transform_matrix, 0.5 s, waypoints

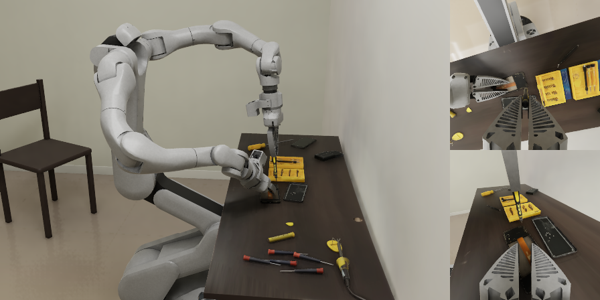R 519 -41 20, 33 72 -61, 91 -41 0, 31. L 535 48 142, 10 -4 -99, 26 97 -1, 15. Camera 533 -1767 811, -10 93 -34, 99 10 0
right matrix: 0.248 0.913 0.325 0.519 0.556 -0.409 0.723 -0.041 0.793 0.001 -0.609 0.020; gripper: 0.031
left matrix: -0.960 0.259 0.103 0.535 0.257 0.966 -0.036 0.048 -0.109 -0.009 -0.994 0.142; gripper: 0.015

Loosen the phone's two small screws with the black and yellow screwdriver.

right matrix: 0.249 0.912 0.325 0.519 0.557 -0.409 0.723 -0.041 0.793 0.001 -0.610 0.020; gripper: 0.032
left matrix: -0.960 0.261 0.102 0.535 0.258 0.965 -0.039 0.048 -0.109 -0.011 -0.994 0.142; gripper: 0.000
